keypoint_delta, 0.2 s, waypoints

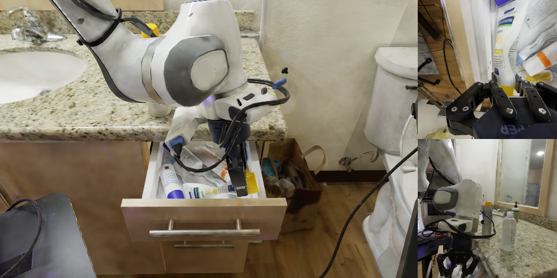R 67 448 381, 21 96 -20, 5 19 98, 35. Camera 386, 0 65 76, 100 0 0

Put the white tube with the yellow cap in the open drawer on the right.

R507526500465513539460499472
